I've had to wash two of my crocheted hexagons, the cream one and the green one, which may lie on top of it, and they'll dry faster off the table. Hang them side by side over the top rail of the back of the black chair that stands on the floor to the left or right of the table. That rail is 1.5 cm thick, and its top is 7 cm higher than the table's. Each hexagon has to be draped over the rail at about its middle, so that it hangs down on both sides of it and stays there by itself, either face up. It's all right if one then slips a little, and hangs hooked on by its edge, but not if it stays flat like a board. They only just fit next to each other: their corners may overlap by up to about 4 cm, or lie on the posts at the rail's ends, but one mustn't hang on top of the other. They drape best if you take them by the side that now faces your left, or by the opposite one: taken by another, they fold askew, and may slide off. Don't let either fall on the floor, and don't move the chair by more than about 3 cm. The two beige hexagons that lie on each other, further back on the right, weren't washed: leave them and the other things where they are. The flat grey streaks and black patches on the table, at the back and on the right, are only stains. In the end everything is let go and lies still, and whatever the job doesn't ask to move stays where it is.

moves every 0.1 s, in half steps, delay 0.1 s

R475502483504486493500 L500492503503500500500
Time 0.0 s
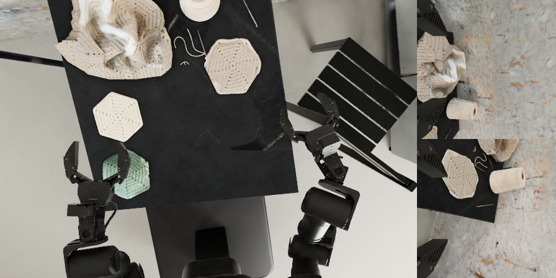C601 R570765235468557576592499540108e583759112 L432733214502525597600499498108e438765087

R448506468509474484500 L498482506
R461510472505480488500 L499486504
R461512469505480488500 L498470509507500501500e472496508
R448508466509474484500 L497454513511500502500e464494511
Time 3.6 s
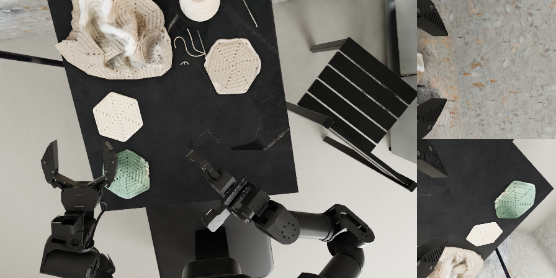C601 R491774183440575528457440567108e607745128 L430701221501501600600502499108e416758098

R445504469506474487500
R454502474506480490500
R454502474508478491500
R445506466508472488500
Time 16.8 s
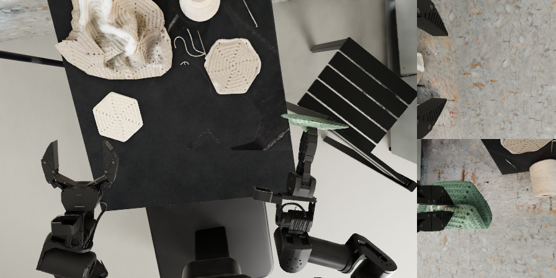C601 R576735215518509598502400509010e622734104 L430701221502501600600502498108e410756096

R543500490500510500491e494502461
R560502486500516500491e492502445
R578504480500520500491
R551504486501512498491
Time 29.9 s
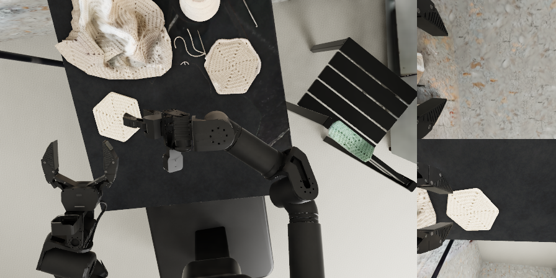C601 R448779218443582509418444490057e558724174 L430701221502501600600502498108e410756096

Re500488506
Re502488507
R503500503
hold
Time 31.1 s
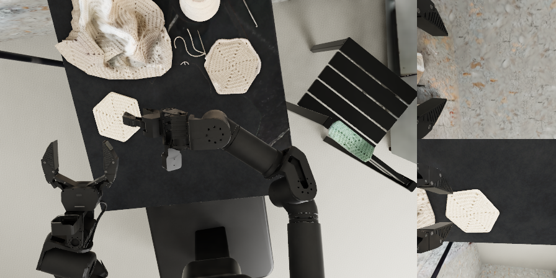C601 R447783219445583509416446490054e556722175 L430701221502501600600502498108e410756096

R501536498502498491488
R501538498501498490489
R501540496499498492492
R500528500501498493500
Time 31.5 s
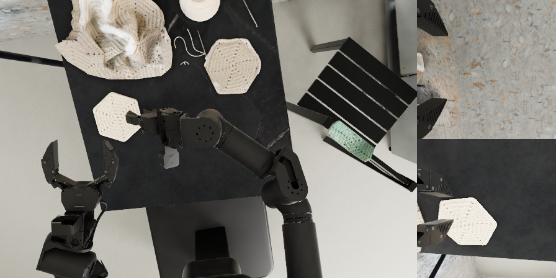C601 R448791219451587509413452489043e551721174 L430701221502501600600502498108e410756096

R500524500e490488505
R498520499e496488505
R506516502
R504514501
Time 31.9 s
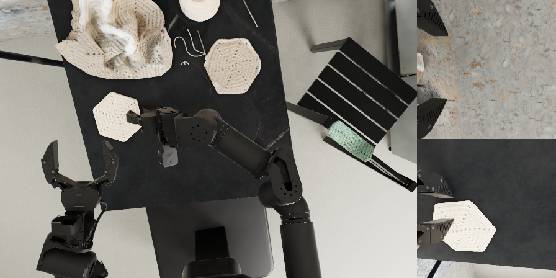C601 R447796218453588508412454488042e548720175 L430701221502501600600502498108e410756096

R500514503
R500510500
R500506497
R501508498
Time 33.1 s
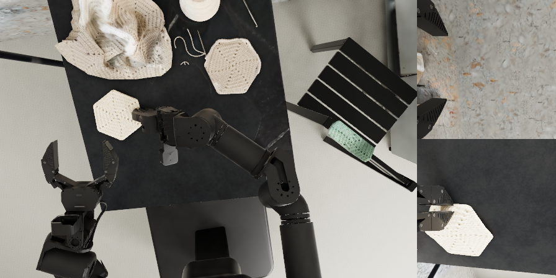C601 R447799219452587509412453488009e548719175 L430701221502501600600502498108e410756096

R504506498500500497492
R504506498
R504506498
R504506498
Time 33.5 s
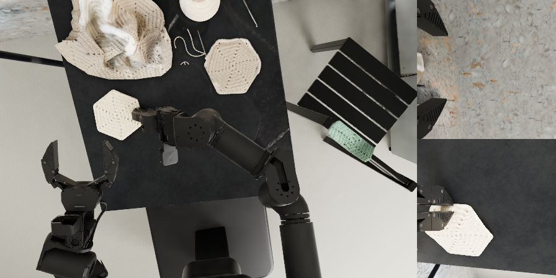C601 R447799219452588509412454488009e548719175 L430701221502501600600502498108e410756096

R504506498
R504506498
R504506498
R504506498
R504506498
R504506498
R504506498
R504506498
R504506498
R504506498
R504506498
R504506498
R498486499498500514492
R494466498495500530492
R493452499494500537492
R490448496494500537492
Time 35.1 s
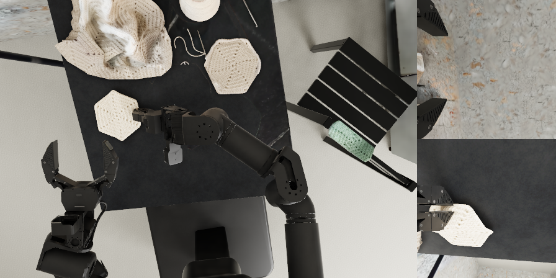C601 R447796218444583507417445489009e553721175 L430701221502501600600502498108e410756096

R490450496494500537492
R489448498496500539492
R490446499494500537492
R491444498494500537492
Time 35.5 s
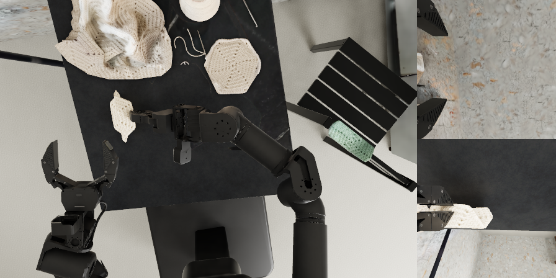C601 R444785218422562504438422492009e562724174 L430701221502501600600502498108e410756096

R492440501496500536492
R493438499496500536492
R492428501496500539492
R492426501494500537492
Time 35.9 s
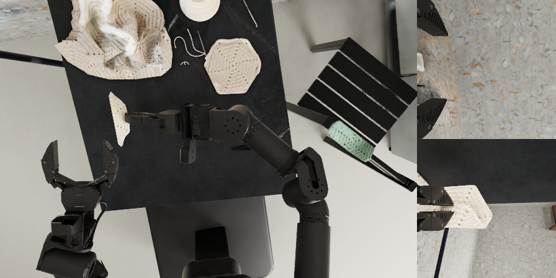C601 R443774217409542502458410494009e566726173 L430701221502501600600502498108e410756096

R496408502494502537492
R499392502494502537492
R500430503497500521492
R499474502499500507492
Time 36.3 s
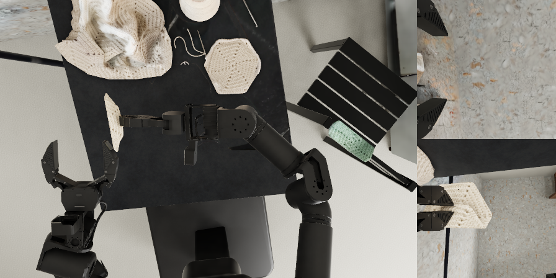C601 R442756217401516502484401498009e569727172 L430701221502501600600502498108e410756096

R499490502
R499490502
R499492502
R499492502
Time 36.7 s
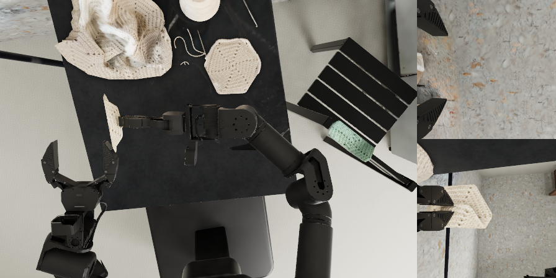C601 R442754217401515502485401499009e569727172 L430701221502501600600502498108e410756096

R499492502
R499494502
hold
hold
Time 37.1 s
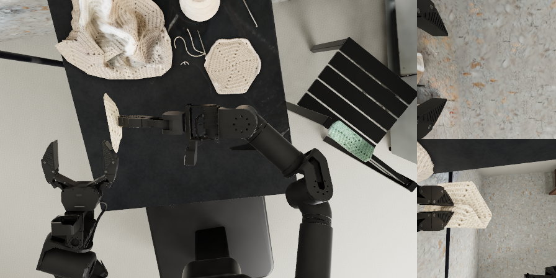C601 R442754217401514502486401499009e569727172 L430701221502501600600502498108e410756096

hold
hold
hold
hold
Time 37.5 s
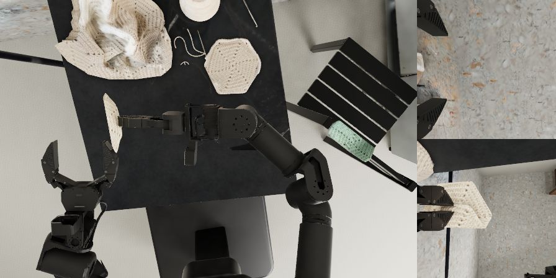C601 R442753217401514502486401499009e569727172 L430701221502501600600502498108e410756096

hold
hold
hold
hold
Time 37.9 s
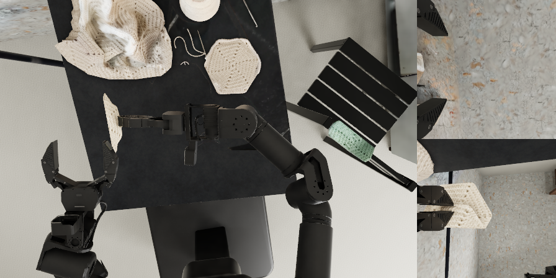C601 R441753217401514502486401499009e569727172 L430701221502501600600502498108e410756096

hold
hold
hold
hold
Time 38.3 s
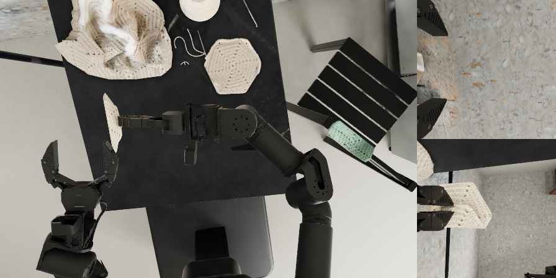C601 R441753217401514502486401499009e569727172 L430701221502501600600502498108e410756096

hold
hold
R508500499
R516498500
R534496503500504500492
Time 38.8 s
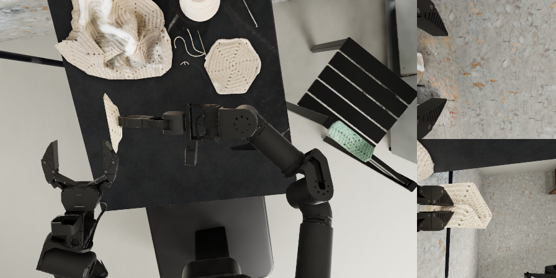C601 R442753218401514502486401499009e571727171 L430701221502501600600502498108e410756096

R549496505500508500492
R564496508500510500492
R570494508500510500492
R559494506500510500492
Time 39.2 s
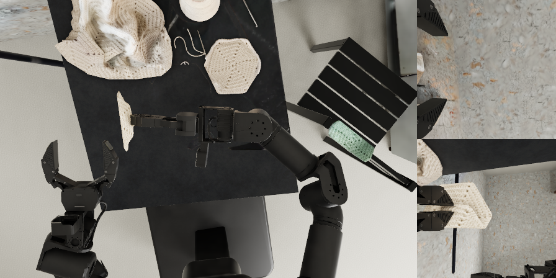C601 R452751219401513507487401499009e581728169 L430701221502501600600502498108e410756096

R559494506500510500492
R566494504500508500492
R574494509500510500492
R546496505500508500492
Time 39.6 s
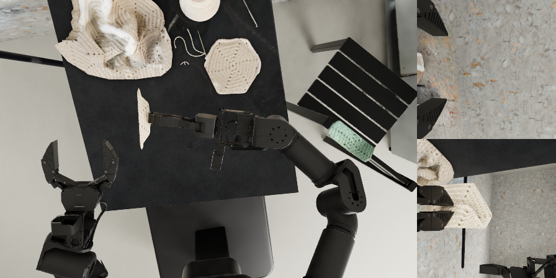C601 R465749221402513514487401500009e593728164 L430701221502501600600502498108e410756096

R547496504500508500492
R560492504500508500492
R576494510498510499492
R547496506498508499492
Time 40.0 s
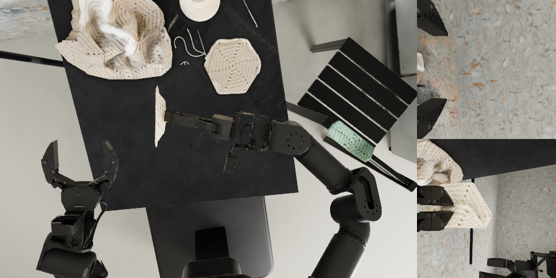C601 R477747222403512520488401500009e602726159 L430701221502501600600502498108e410756096

R546496505501508498492
R560494504500508500492
R576492510500510500492
R547498504500508500492e529494472
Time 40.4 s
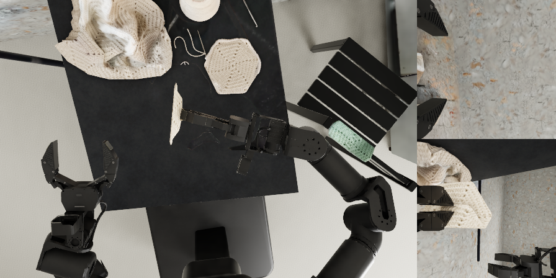C601 R488745224404512526488401501009e611723154 L430701221502501600600502498108e410756096

R547498504500508500492e529492472
R560496504500508500492
R576492510500512497492
R546496505498508499492
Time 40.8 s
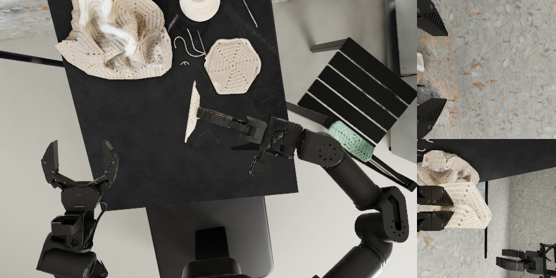C601 R499743225406511531489401502009e618720149 L430701221502501600600502498108e410756096

R546498502500506500492
R561494503500510500492
R576494507500512497492
R544498501498506499492
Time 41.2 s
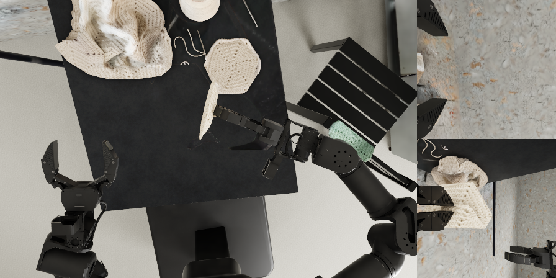C601 R511741226408511538489401502009e624714143 L430701221502501600600502498108e410756096

R545500499500508500492
R561496497500512500492
R571498500500514497492
R569498496498514499492
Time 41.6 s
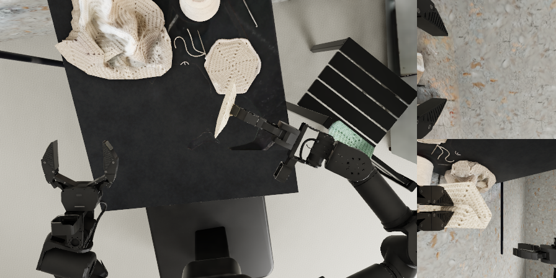C601 R522739227411510544490401503009e630706138 L430701221502501600600502498108e410756096

R571498495498516499492
R567500492500514497492
R567502489498516499492
R570504489498518499492
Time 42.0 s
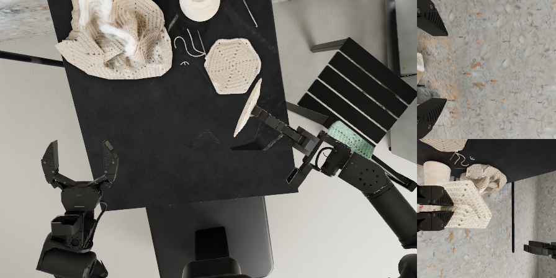C601 R536737227417510554491400503009e634694132 L430701221502501600600502498108e410756096

R563506485497516497492
R563506485498518499492
R568502485498520499492
R561506484497516497492e496434486
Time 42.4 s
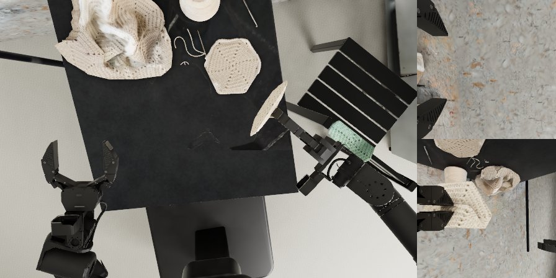C601 R550736225425509565492400504009e636681127 L430701221502501600600502498108e410756096

R563504483498518499492e492436488
R566506478498522499492
R558510479497518497492
R558506479497520497492
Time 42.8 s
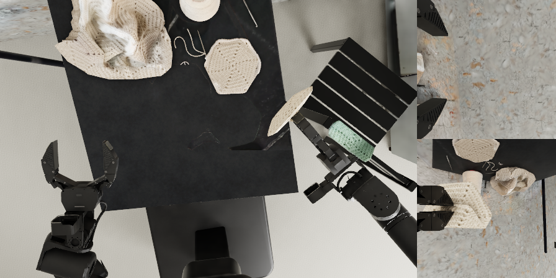C601 R563735223435509575493400505009e635669123 L430701221502501600600502498108e410756096

R566502478498524499492
R556504477498520499492
R556504477498520499492
R563502473500524500492
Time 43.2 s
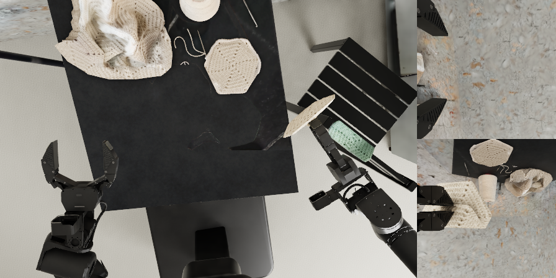C601 R575735219447509584493400506009e633661120 L430701221502501600600502498108e410756096

R555504476498522499492
R555506473498522499492
R562500471500526500492
R553504472497524500492
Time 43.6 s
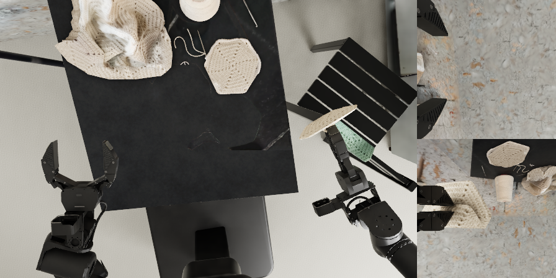C601 R588735214462508592495400507009e632656117 L430701221502501600600502498108e410756096

R552504471498524499492
R560502467500526500492
R550504469500522500492
R552504471500524500492
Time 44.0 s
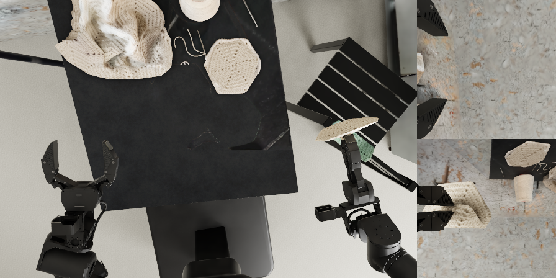C601 R599735209479508597496400508009e631653114 L430701221502501600600502498108e410756096

R560504467500528500492
R550504469498524499492
R550502469498524499492
R558500466500528500492
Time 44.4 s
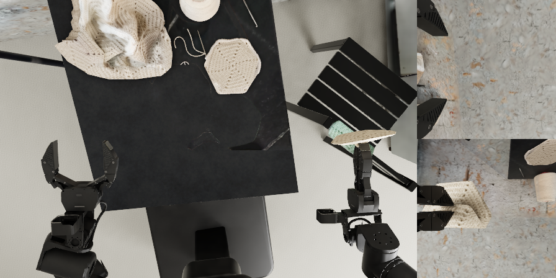C601 R611735203497508600497400508009e631653111 L430701221502501600600502498108e410756096

R550502472500524500492
R549502471499522502492
R558502466500526500492
R552502471500524500492
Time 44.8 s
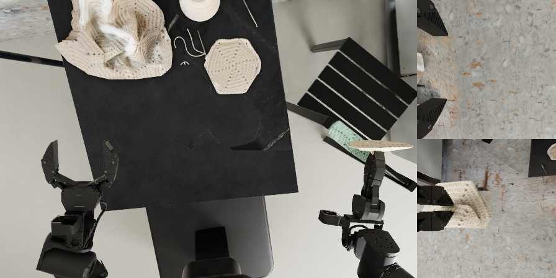C601 R622735197516508598499400508009e630652108 L430701221502501600600502498108e410756096

R550502472500524500492
R559500469500528500492
R549500471500524500492e503512469
R548500472502522501492e504514464
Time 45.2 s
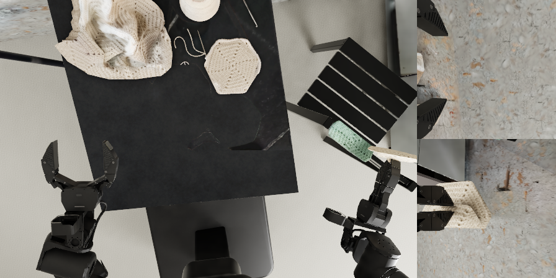C601 R634736191534508594501400508009e631653105 L430701221502501600600502498108e410756096

R560500467502528501492
R553498472501524498492
R550500472501524498492
R560502467500528500492
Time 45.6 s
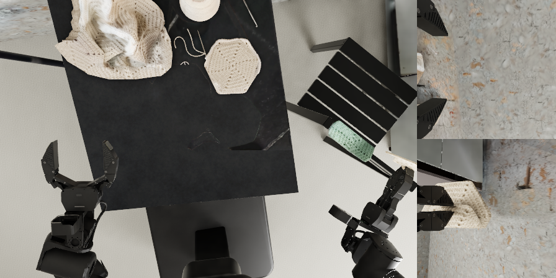C601 R645736185550507586502400507009e632656099 L430701221502501600600502498108e410756096

R548502475500522500492e503520463
R546512474500520500492e504530464
R552524468499526504492
R539548473493520505492
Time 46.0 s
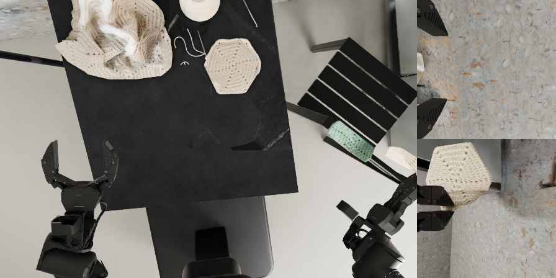C601 R656738178565508576504400507009e633661095 L430701221502501600600502498108e410756096

R520558486493510505492
R510554488493506505492
R504544493493502505492e508532497
R500540494493500505492e507530492
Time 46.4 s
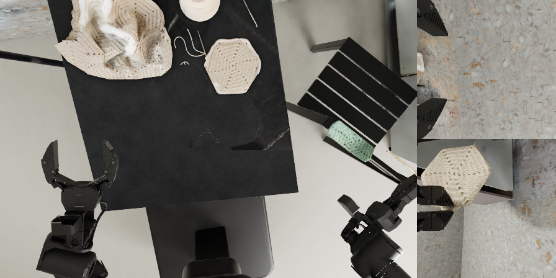C601 R660748175570514570508401511009e635667097 L430701221502501600600502498108e410756096

R498536496
R497530497496500502492
R498526496
R500520497497500503492
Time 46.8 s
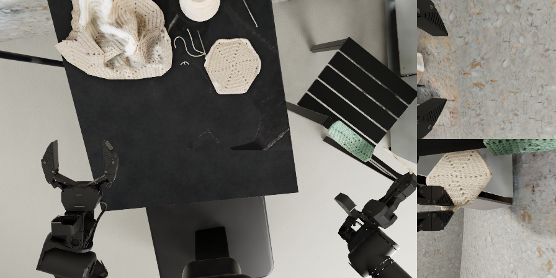C601 R660755175570517570510402514009e636671097 L430701221502501600600502498108e410756096

R500518497e500514487
R500516497496500502492e500516484
R501514496
R498512499
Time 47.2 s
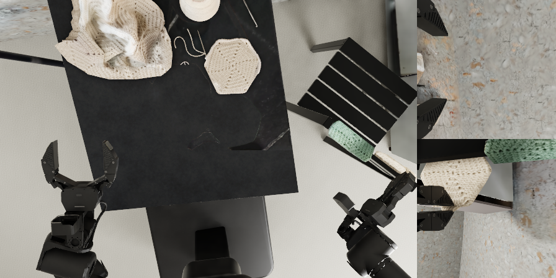C601 R659758174570520569512402516009e636674096 L430701221502501600600502498108e410756096

R498510499
R500506500
Re499504489
Re498504487
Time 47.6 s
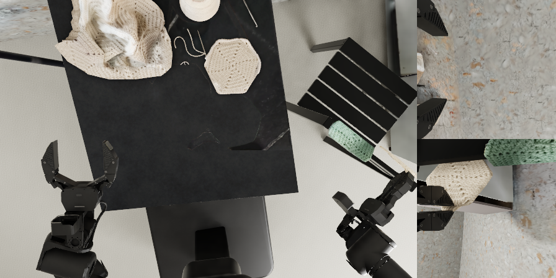C601 R659760174569520569512402516009e637675097 L430701221502501600600502498108e410756096

hold
hold
hold
hold
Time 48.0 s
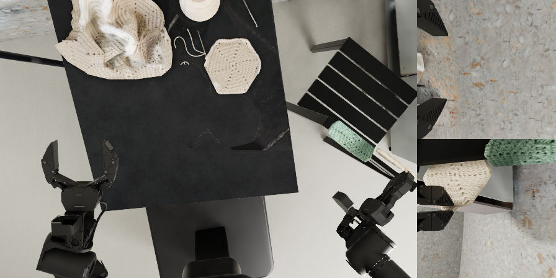C601 R659760174570520569512402516009e637676096 L430701221502501600600502498108e410756096

hold
hold
hold
hold
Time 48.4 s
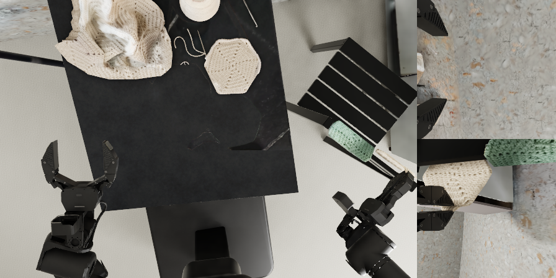C601 R659760174570520569512402516009e637676095 L430701221502501600600502498108e410756096

hold
hold
hold
hold
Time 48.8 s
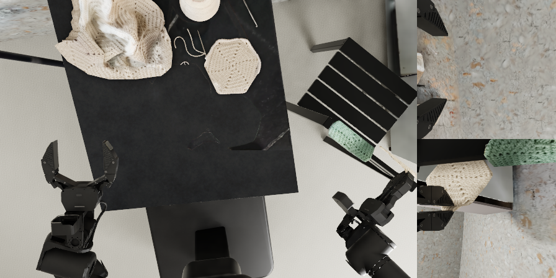C601 R659760174570520569512402516009e637676095 L430701221502501600600502498108e410756096

hold
hold
hold
hold
